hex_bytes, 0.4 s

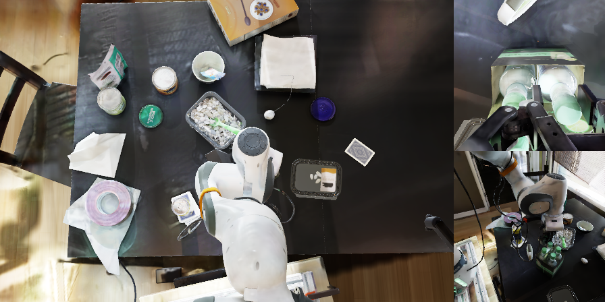R 55 1189 174, 0 100 -2, -47 1 88, 39. Camera 1352, 0 98 18, 100 0 0

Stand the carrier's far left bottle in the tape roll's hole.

8048017FF8008008008C3
